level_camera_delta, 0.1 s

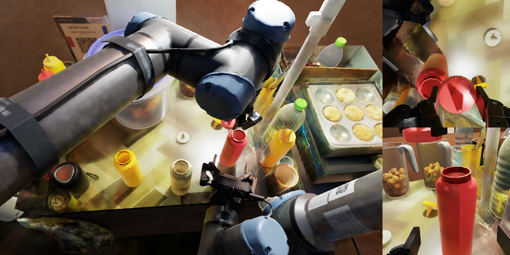R 147 642 267, 26 31 92, 96 1 -27, 88. L 128 534 338, -1 100 4, -63 -4 77, 46. Camera 766, 4 86 50, 100 -5 0

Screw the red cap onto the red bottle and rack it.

R500500500500500500500 L556504507495498499460
